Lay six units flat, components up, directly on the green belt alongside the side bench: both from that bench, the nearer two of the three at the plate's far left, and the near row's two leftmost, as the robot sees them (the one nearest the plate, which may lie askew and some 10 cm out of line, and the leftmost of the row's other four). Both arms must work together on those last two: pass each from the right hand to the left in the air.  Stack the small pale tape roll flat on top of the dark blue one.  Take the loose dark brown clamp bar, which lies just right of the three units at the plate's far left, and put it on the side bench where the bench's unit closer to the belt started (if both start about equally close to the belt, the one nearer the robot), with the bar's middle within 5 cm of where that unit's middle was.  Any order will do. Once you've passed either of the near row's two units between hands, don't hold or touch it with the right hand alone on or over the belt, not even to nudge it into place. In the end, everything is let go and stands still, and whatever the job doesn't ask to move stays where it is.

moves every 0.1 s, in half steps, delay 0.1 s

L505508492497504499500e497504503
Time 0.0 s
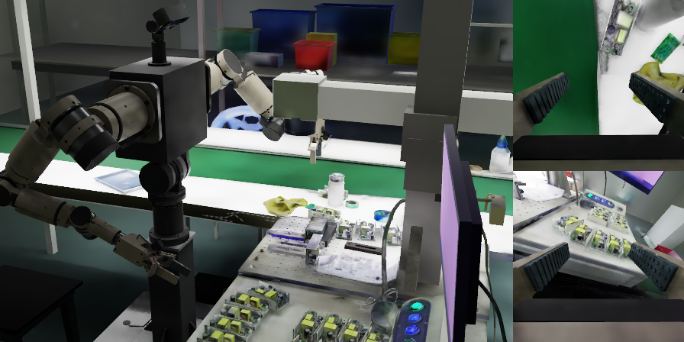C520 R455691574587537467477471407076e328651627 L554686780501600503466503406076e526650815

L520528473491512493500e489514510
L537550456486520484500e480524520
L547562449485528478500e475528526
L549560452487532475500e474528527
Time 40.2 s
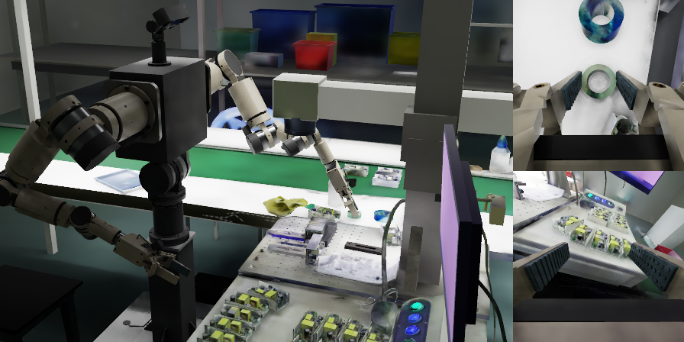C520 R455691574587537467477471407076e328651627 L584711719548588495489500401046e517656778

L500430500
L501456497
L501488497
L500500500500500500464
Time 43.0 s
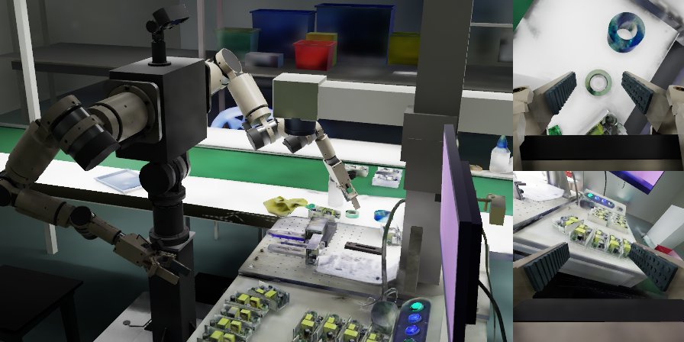C520 R455691574587537467477471407076e328651627 L582705722544589512526500403061e517648767

L499502503500490500500
hold
Le508494505
Le509496507
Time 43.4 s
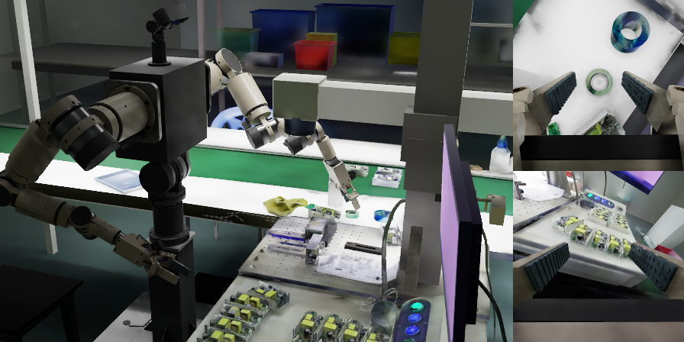C520 R455691574587537467477471407076e328651627 L582706722543589514531500405061e517647766

hold
hold
hold
hold
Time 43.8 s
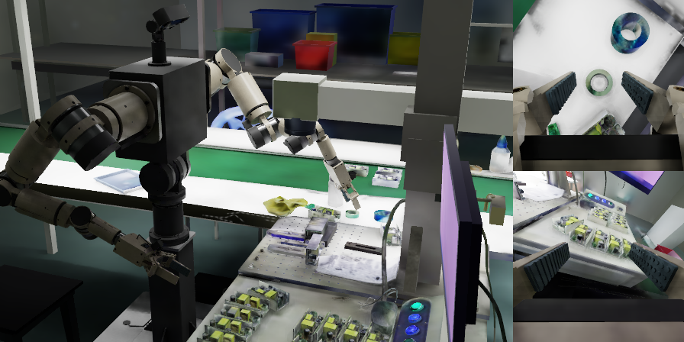C520 R455691574587537467477471407076e328651627 L582706722543589514531500405061e518647766

hold
hold
L502506499
L502510499
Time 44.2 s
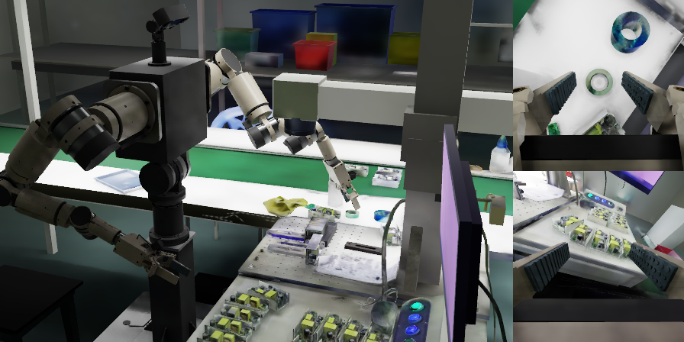C520 R455691574587537467477471407076e328651627 L582706722543589514531500405061e518647766

L500510500
L500510500
L503510501
L503508501
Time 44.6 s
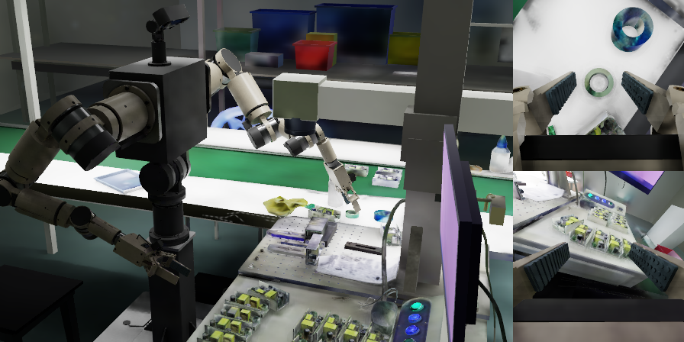C520 R455691574587537467477471407076e328651627 L582708722543589514531500405061e518647766

L500508500498500501500
L500508500
L500506500
L500506500
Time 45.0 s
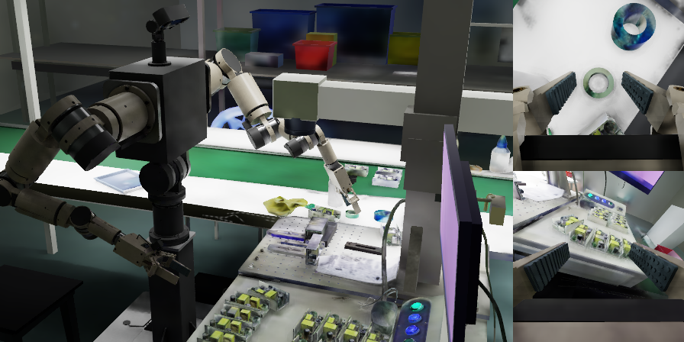C520 R455691574587537467477471407076e328651627 L582709722543589514531500405061e517647767

L500506500
L500506500
L500504500
L498502501
